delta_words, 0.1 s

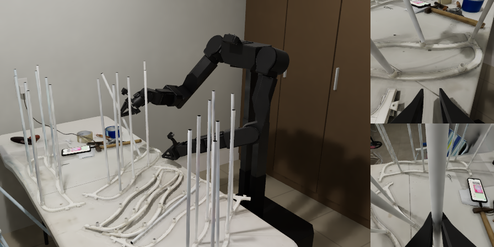R -330 638 1879, -78 54 -31, -40 -6 91, 10. L -110 873 1894, -81 46 36, 40 -1 92, 22. Camera 921, 0 34 94, 100 0 0

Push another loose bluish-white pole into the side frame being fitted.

R right 0 close 10 L left 25 down 2 away 26 tipnear 2 cw 1 tipright 3 open 1
